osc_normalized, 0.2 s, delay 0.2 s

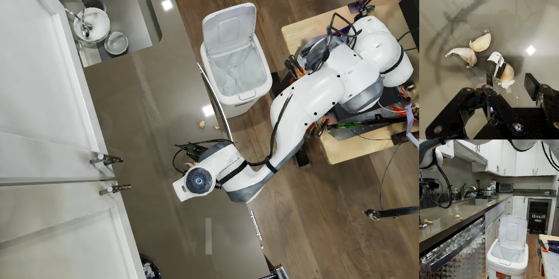R 692 229 32, -2 0 -100, -82 58 1, 51. Camera 668 222 1149, -4 -11 -99, -95 30 0

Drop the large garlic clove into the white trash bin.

[-0.002, -0.001, -0.017, -0.007, -0.001, 0.000, -0.16]
